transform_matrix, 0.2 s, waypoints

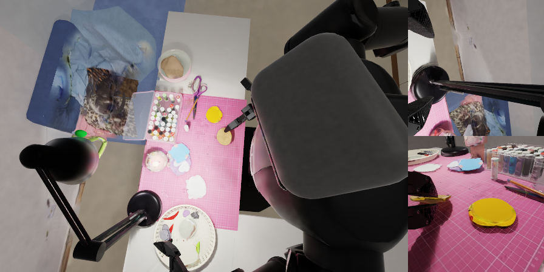R 136 -139 30, 64 50 -58, -45 -36 -82, 9. L 380 331 238, 78 -23 -58, -28 -96 0, 92. Camera 225 61 882, 2 -19 -98, -100 -8 0
right matrix: 0.619 -0.451 0.643 0.136 -0.786 -0.357 0.505 -0.139 0.002 -0.818 -0.576 0.030; gripper: 0.009
left matrix: 0.554 -0.282 0.784 0.380 -0.162 -0.959 -0.231 0.331 0.817 0.001 -0.577 0.238; gripper: 0.092

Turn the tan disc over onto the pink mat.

right matrix: 0.618 -0.495 0.610 0.136 -0.786 -0.389 0.480 -0.139 0.000 -0.777 -0.630 0.030; gripper: 0.026
left matrix: 0.535 -0.325 0.779 0.378 -0.224 -0.944 -0.240 0.323 0.814 -0.046 -0.578 0.230; gripper: 0.084
